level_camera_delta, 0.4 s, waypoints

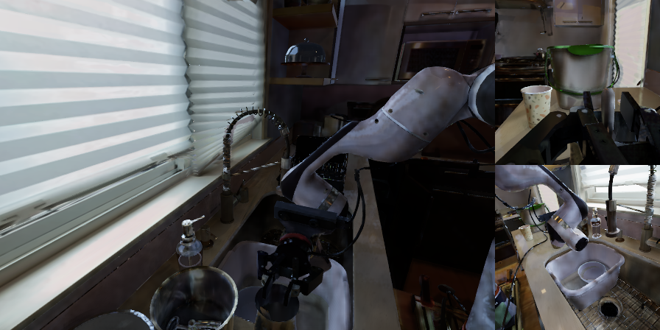R 56 349 312, -39 -13 -91, -92 1 39, 34. Camera 529, 0 34 94, 100 -1 0

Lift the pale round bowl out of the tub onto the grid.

R526489550511499501499
